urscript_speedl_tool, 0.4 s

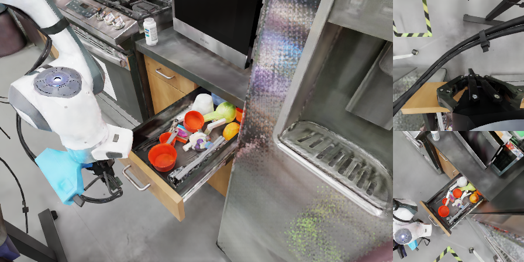R -232 554 309, -3 100 1, -71 -3 71, 0. Camera 483, 0 74 68, 100 0 0

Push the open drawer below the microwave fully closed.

speedl(in_tool([-0.107, -0.003, 0.032, 0.03, -0.08, -0.05]), a=5)
rq_move(254)
